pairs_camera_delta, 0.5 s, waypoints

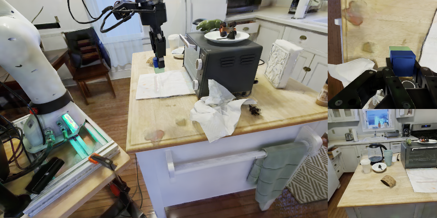R -12 -153 523, 13 80 59, -23 -56 80, 32. Camera 404, -9 -79 -60

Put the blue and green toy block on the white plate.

position x=+103 y=-135 z=+2 rotation rx=-1.5 ry=-13.2 rz=-7.0 grip=-32
